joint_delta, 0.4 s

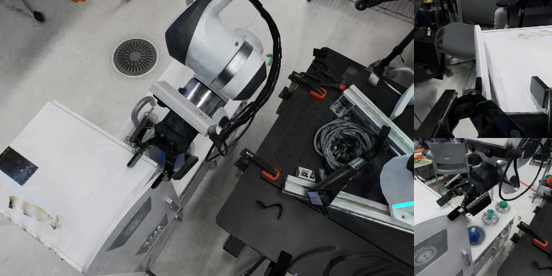R joints -42 52 60 -129 78 153 23, 487 343 406, 11 94 -33, 99 -11 1, 63. Camera 283 408 1081, 20 -29 -94, -82 -57 0

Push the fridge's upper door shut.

R531514476540477496526499
